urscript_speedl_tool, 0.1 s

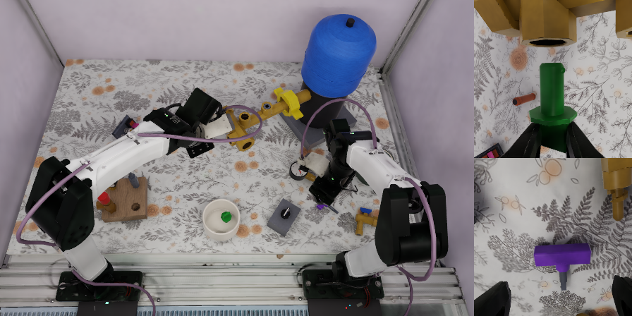R 281 887 400, 1 100 -1, 66 0 75, 66. L -64 793 516, 13 84 53, 44 43 -79, 18. Camera 956, 3 87 49, 100 -4 0

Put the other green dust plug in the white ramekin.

speedl(in_tool([0.000, 0.000, 0.000, 0.00, 0.00, 0.00]), a=5) # right
rq_move(70) # right
speedl(in_tool([-0.034, 0.026, -0.015, 0.01, -0.15, -0.22]), a=5) # left
rq_move(255) # left
